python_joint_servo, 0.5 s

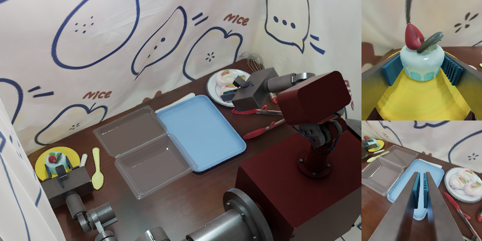R joints 147 -92 41 112 21 -106 -140, 453 -126 216, 67 33 -66, 44 -90 0, 6. L joints -94 -87 93 -84 -6 13 4, 629 418 30, 97 -6 -25, -7 -100 0, 59. Camera -305 516 1274, 54 -34 -77, -53 -85 0
right.servo_j([2.571, -1.604, 0.718, 1.963, 0.369, -1.845, -2.439])
right.gripper.move(0.006)
left.servo_j([-1.647, -1.524, 1.631, -1.468, -0.113, 0.227, 0.064])
left.gripper.move(0.059)

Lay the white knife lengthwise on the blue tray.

right.gripper.move(0.005)
left.servo_j([-1.647, -1.523, 1.632, -1.449, -0.116, 0.215, 0.066])
left.gripper.move(0.074)
